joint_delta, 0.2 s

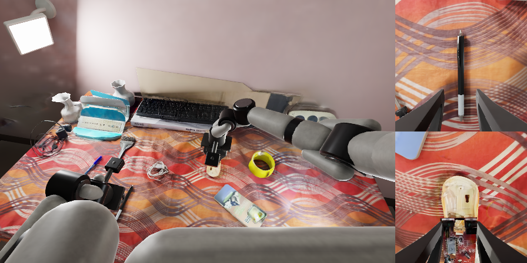R joints -39 9 -50 -61 -58 -40 -72, 506 -10 71, -7 1 -100, 24 97 -1, 35. L joints 36 53 24 -139 43 71 -4, 349 316 66, 33 -7 -94, -23 -97 -1, 34. Torso joints 691. Base. Camera 66 58 673, 69 0 -72, 0 -100 0

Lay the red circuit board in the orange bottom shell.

R500500501499500499502493 L500500500500500500500501 B500500500
